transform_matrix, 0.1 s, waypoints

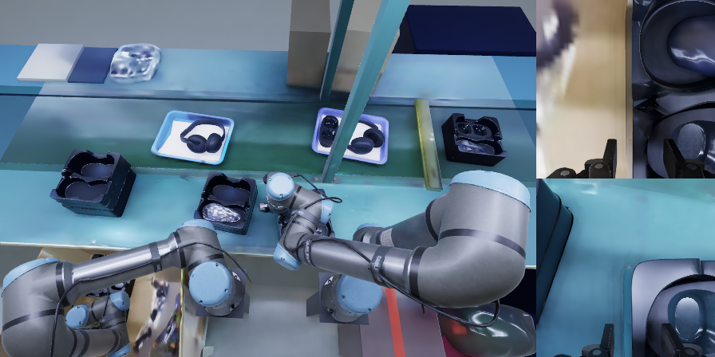R 292 22 75, 18 -1 -98, 15 -99 4, 42. L -98 729 -343, -1 3 -100, -7 100 3, 42. Camera -96 33 1068, 46 3 -89, 5 -100 -1
right matrix: 0.973 0.149 0.178 0.292 0.153 -0.988 -0.010 0.022 0.174 0.037 -0.984 0.075; gripper: 0.042
left matrix: -0.998 -0.067 -0.005 -0.098 -0.067 0.997 0.034 0.729 0.003 0.034 -0.999 -0.343; gripper: 0.042

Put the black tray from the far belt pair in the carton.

right matrix: 0.973 0.149 0.178 0.292 0.153 -0.988 -0.009 0.022 0.175 0.036 -0.984 0.095
left matrix: -0.998 -0.061 -0.006 -0.098 -0.061 0.998 0.036 0.728 0.004 0.036 -0.999 -0.325
